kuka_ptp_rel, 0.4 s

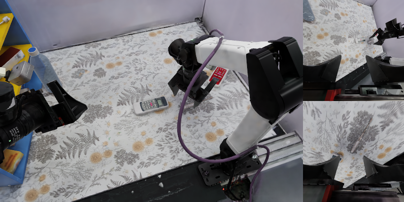R joints 11 90 58 -53 14 70, 265 -259 59, 13 -22 -97, -86 -52 0, 84. L joints -37 48 48 -29 1 -33, 217 116 232, 69 -53 -48, -29 -82 49, 84. Camera -137 3 702, 55 -17 -82, -31 -95 0

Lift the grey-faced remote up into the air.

R: PTP_REL {A1 2.25, A2 -0.25, A3 -0.32, A4 3.30, A5 -2.26, A6 -13.77}
R: GRIP(83.8)
